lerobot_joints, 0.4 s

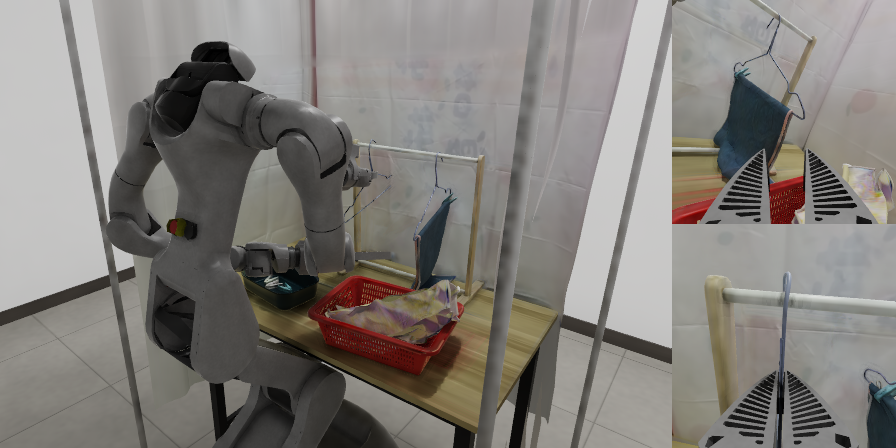R joints -56 5 -42 -108 12 -43 -39, 670 103 351, 97 14 -20, 16 -98 8, 5. L joints 88 32 54 -120 -26 -10 27, 403 -113 211, 85 -51 -13, -43 -82 37, 48. Camera -587 -772 734, 72 60 -34, 64 -77 0
{"right_j1.pos": -55.6, "right_j2.pos": 4.7, "right_j3.pos": -41.9, "right_j4.pos": -107.7, "right_j5.pos": 11.6, "right_j6.pos": -42.9, "right_j7.pos": -39.0, "right_grip.pos": 4, "left_j1.pos": 87.7, "left_j2.pos": 32.3, "left_j3.pos": 53.6, "left_j4.pos": -119.9, "left_j5.pos": -26.3, "left_j6.pos": -10.3, "left_j7.pos": 27.4, "left_grip.pos": 40}

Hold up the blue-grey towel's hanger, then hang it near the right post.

{"right_j1.pos": -55.4, "right_j2.pos": 4.4, "right_j3.pos": -42.3, "right_j4.pos": -107.2, "right_j5.pos": 12.8, "right_j6.pos": -42.4, "right_j7.pos": -40.0, "right_grip.pos": 33, "left_j1.pos": 87.7, "left_j2.pos": 32.3, "left_j3.pos": 53.6, "left_j4.pos": -119.9, "left_j5.pos": -26.3, "left_j6.pos": -10.3, "left_j7.pos": 27.4, "left_grip.pos": 41}
